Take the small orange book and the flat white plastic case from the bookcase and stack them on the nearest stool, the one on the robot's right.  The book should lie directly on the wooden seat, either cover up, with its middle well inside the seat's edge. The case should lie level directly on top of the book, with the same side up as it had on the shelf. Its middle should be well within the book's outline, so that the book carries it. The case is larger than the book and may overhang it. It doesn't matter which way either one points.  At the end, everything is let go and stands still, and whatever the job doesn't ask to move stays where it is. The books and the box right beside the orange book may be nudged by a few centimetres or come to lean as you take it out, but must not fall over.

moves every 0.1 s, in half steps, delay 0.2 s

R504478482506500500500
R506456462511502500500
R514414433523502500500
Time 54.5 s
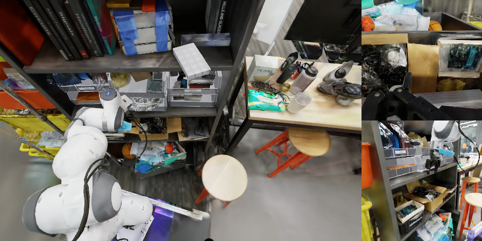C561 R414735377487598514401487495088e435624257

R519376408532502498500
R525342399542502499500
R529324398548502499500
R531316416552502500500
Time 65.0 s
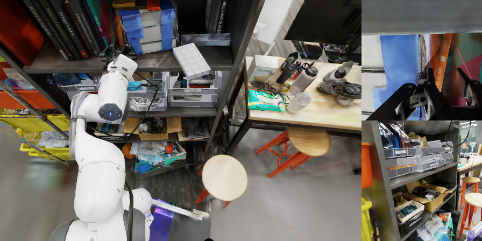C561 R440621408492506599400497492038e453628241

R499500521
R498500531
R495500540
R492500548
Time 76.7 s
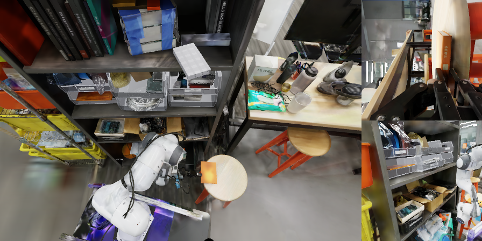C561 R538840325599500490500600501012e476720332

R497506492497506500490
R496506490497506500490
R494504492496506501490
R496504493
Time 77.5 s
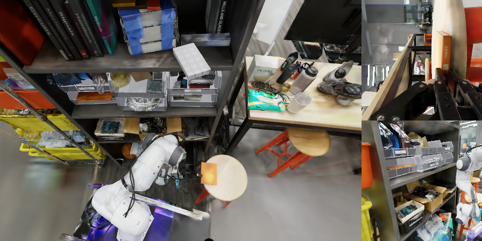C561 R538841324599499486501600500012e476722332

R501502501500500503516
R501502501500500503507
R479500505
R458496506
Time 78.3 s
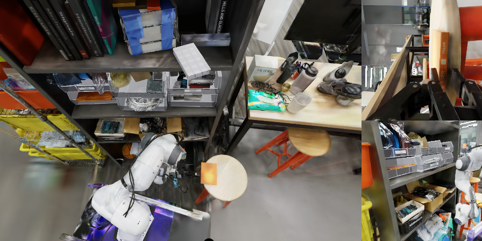C561 R533842326599501486499600500020e474722333

R526480514500500497486
R541482503500502497494
R551488496e511490497
R554494490e513492496
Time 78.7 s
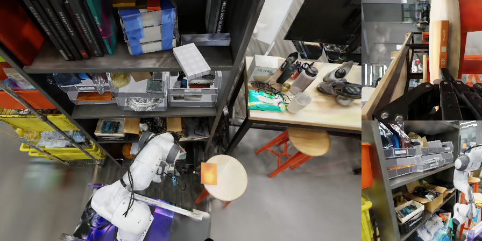C561 R533840330599500487500600500000e472721334

R551496491
R548496493
R534498497
R523498500
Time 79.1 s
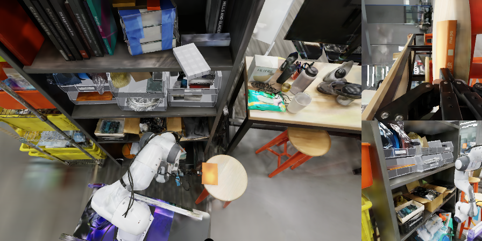C561 R540840328599499486501600500000e473721334

R513500501
R510500501
R508500500
R508500500
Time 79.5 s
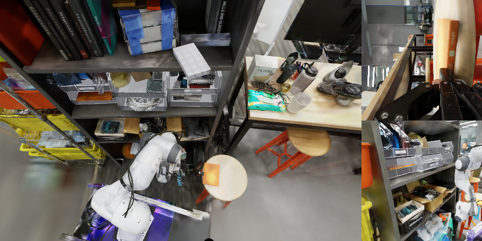C561 R541840328599499486501600500000e473721333

R508500500
R507498498
R504498499
hold
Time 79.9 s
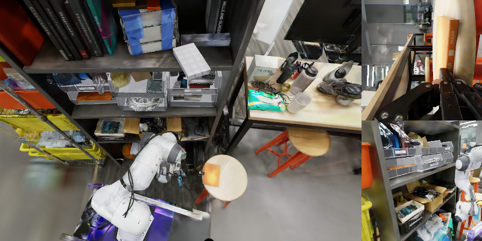C561 R543840328599499486501600500000e474721333

R497498497
R494498497
R494498497
R496498499
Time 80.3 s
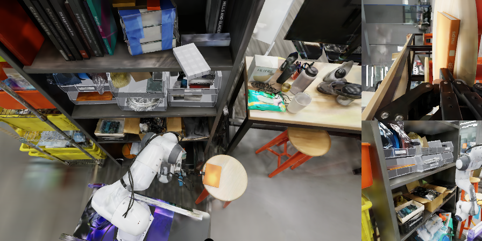C561 R543840328599500486500600500000e475720333

hold
hold
hold
hold
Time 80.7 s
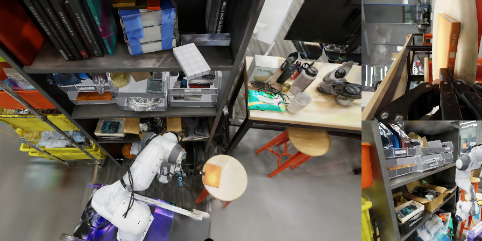C561 R543840328599500486500600500000e475719333

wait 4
R490474502
R480450503
R473402510495502514500
R471360516489506529500
R478334520482508544500
R488322519478512557500e506214439
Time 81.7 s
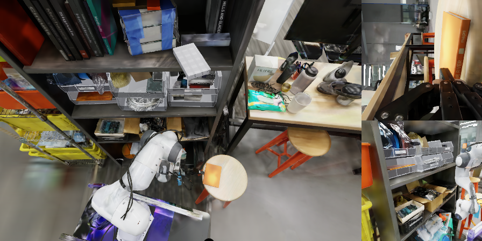C561 R540832330599504487496600498000e475707333

R497318509479510563500e502210402
R503320500477508564500
R504324493477502564514
R507328490480498564500
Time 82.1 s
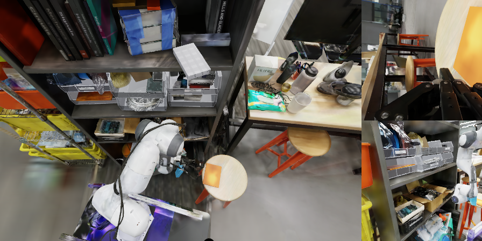C561 R540809336594530482467594489000e476673324

R508324494481492563514
R510320498486486561505
R510312507488480558517
R507314513493476554514
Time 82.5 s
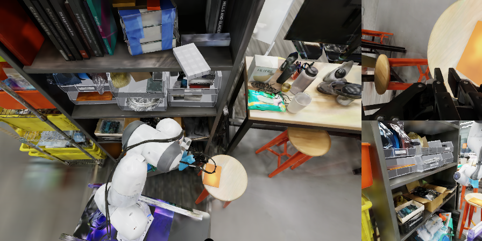C561 R543786336579558479439576479018e471644302

R503360511496480535512
R503366517501478531518
R499412513500484523515
R503404520501482525512
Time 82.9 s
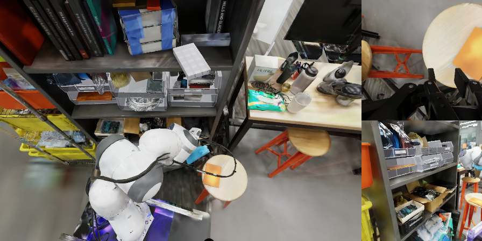C561 R545761338566574485426560469035e459630283

R507422518502484521500
R510392524506478523515
R510414518507482515515
R512388522509476517512
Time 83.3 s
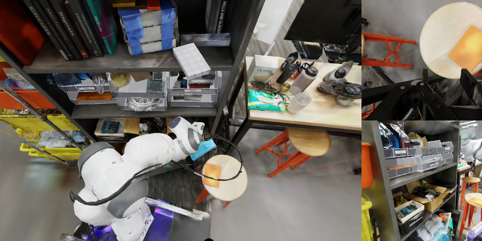C561 R545749340558581490422551462051e451626274

R509414517507480513500
R500386523514472514515
R494358530520464514515
R477332530529456511525
